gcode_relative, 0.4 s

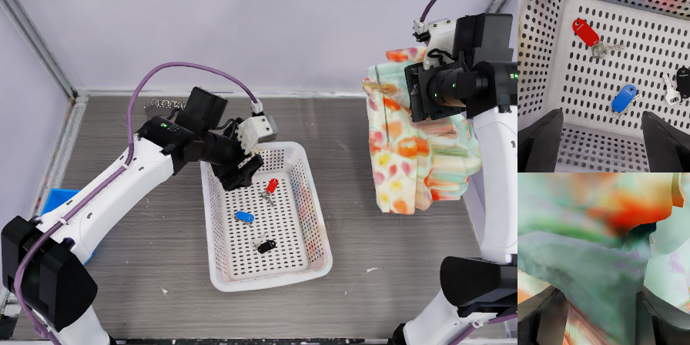R 431 -336 326, 67 -8 -73, 15 -96 24, 44. L 368 20 189, 24 -65 -72, -93 -36 1, 61. Camera -11 -2 841, 49 -1 -87, 0 -100 1

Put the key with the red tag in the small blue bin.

T1 G91 G1 X1.3 Y0.6 Z-1.1 A0.1 B0.1 C0.2 S0.0
T2 G91 G1 X11.1 Y-12.6 Z-21.4 A0.5 B0.3 C8.6 S59.1
